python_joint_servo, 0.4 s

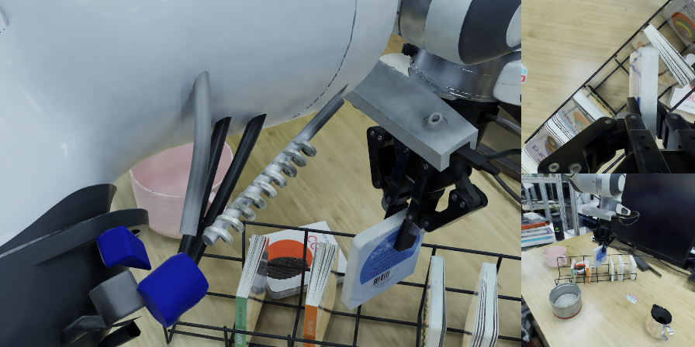R joints -31 46 56 -87 -34 100 15, 622 111 167, -24 -4 -97, -23 97 1, 14. Camera 307 -318 710, 28 69 -67, 93 -37 0
arm.servo_j([-0.540, 0.795, 0.970, -1.514, -0.602, 1.741, 0.261])
arm.gripper.move(0.014)

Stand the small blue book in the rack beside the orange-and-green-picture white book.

arm.servo_j([-0.459, 0.893, 0.892, -1.471, -0.684, 1.781, 0.286])
arm.gripper.move(0.000)
